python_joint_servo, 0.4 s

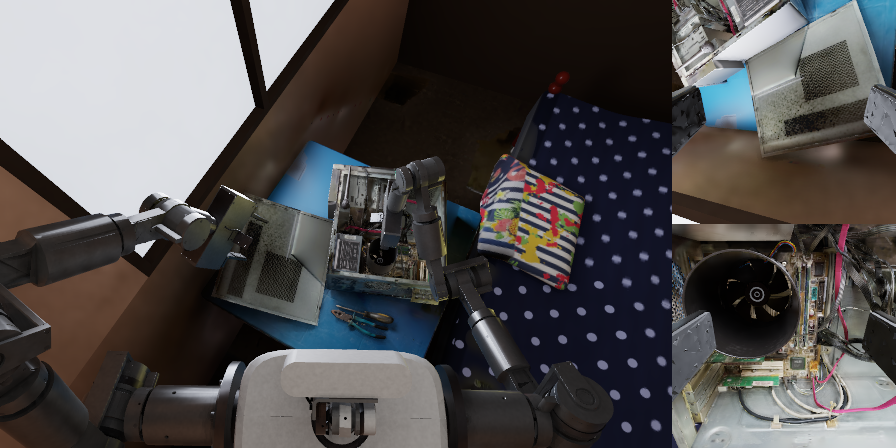R joints 154 -102 -101 -68 7 132 -63, 503 -146 223, 1 0 -100, 99 -12 1, 86. L joints 111 -93 57 112 1 27 92, 380 210 453, 24 -31 -92, -79 49 -37, 94. Camera 7 20 1339, 42 -1 -91, 1 -100 2
right.servo_j([2.689, -1.775, -1.770, -1.185, 0.130, 2.302, -1.098])
right.gripper.move(0.086)
left.servo_j([1.940, -1.625, 0.999, 1.960, 0.012, 0.463, 1.613])
left.gripper.move(0.094)

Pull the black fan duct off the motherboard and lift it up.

right.servo_j([2.668, -1.766, -1.778, -1.151, 0.131, 2.245, -1.114])
right.gripper.move(0.069)
